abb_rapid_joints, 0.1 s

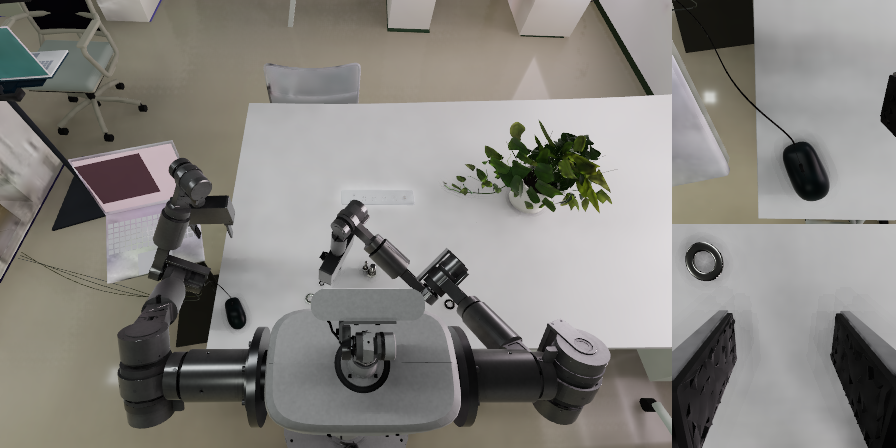R joints 152 -111 -133 -57 32 110 -11, 413 46 45, 3 5 -100, 89 -45 1, 41. L joints -132 -76 114 -113 -43 141 -48, 474 428 209, 0 1 -100, 3 -100 -1, 94. Camera -126 45 1249, 52 0 -85, 0 -100 0
T_ROB_R: MoveAbsJ [152.3,-110.8,-132.8,-56.9,31.9,110.2,-10.7], vmax, fine, tool0;
T_ROB_R: g_MoveTo 40.7;
T_ROB_L: MoveAbsJ [-132.2,-76.4,114.3,-112.5,-43.2,141.2,-48.1], vmax, fine, tool0;
T_ROB_L: g_MoveTo 93.9;

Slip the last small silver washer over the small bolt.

T_ROB_R: MoveAbsJ [152.5,-115.1,-137.9,-50.5,34.6,102.9,-13.3], vmax, fine, tool0;
T_ROB_R: g_MoveTo 41.1;
